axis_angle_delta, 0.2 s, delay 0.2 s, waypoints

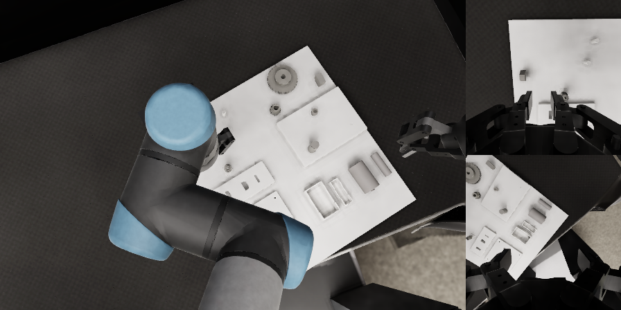R 328 -244 299, -2 1 -100, -64 -76 0, 85. L 468 54 100, 0 0 -100, 21 -98 0, 25. Camera 317 44 833, 19 -7 -98, -32 -95 0

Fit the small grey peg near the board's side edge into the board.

right position: 0.0 0.0 0.0
left position: 1.1 3.9 -4.0; rotation: 0.48 0.73 0.48 0.5; gripper: 2.6
